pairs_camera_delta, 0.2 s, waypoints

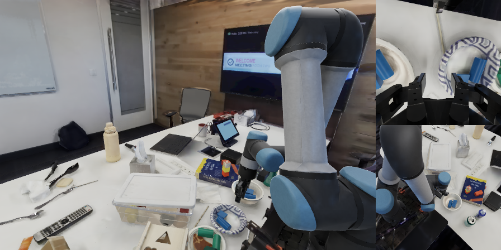R 233 318 811, -17 95 26, -61 11 -78, 41. Camera 662, 3 -94 -34

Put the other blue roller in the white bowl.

position x=-55 y=+28 z=-54 rotation rx=-6.3 ry=+9.8 rz=+5.8 grip=+1
